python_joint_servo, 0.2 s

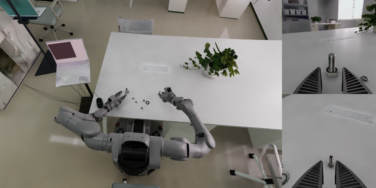R joints -75 -53 -13 -120 66 -60 -12, 581 -181 71, 63 33 -71, 46 -89 0, 29. L joints 15 65 138 -100 -64 -47 23, 563 172 45, 84 -47 -27, -49 -87 0, 49. Camera -170 -23 1293, 51 2 -86, 8 -100 3
right.servo_j([-1.311, -0.932, -0.234, -2.097, 1.151, -1.054, -0.203])
right.gripper.move(0.029)
left.servo_j([0.265, 1.129, 2.410, -1.742, -1.109, -0.821, 0.401])
left.gripper.move(0.049)

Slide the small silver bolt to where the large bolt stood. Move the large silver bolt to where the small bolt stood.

right.servo_j([-1.305, -0.945, -0.242, -2.096, 1.161, -1.044, -0.212])
right.gripper.move(0.030)
left.servo_j([0.267, 1.124, 2.408, -1.735, -1.114, -0.823, 0.393])
left.gripper.move(0.050)
